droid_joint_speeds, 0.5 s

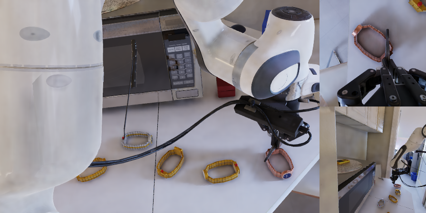R joints -11 32 -17 -124 20 154 -11, 487 -270 33, 0 0 -100, 50 87 1, 10. Camera -101 -184 691, 71 23 -66, 17 -97 -15

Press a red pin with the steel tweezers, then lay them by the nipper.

[0.20, 0.12, -0.22, 0.30, 0.14, -0.24, 1.11, 1.00]
